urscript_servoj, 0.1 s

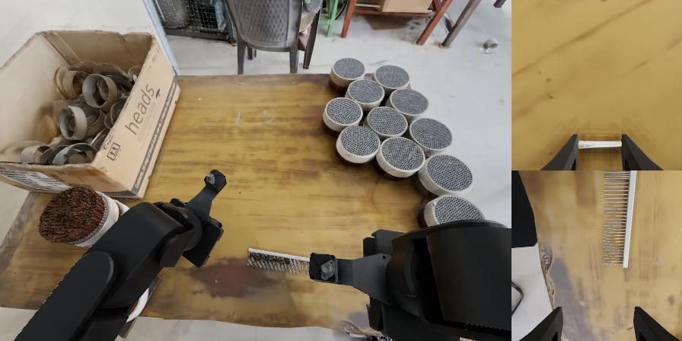R joints -53 32 69 -73 -53 47 76, 452 -169 94, -2 5 -100, 100 -9 -3, 49. L joints 33 -5 -28 58 18 -9 -69, 533 94 16, 26 -14 -95, -49 -87 0, 29. Camera 444 -28 443, 46 8 -89, 6 -100 -6
servoj([-0.9310, 0.5586, 1.2014, -1.2696, -0.9323, 0.8168, 1.3276]) # right
rq_move(131) # right
servoj([0.5771, -0.0954, -0.4938, 1.0195, 0.3225, -0.1556, -1.2055]) # left
rq_move(181) # left

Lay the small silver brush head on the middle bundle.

rq_move(127) # right
servoj([0.5688, -0.1177, -0.4704, 1.2107, 0.3489, -0.1326, -1.3356]) # left
rq_move(255) # left
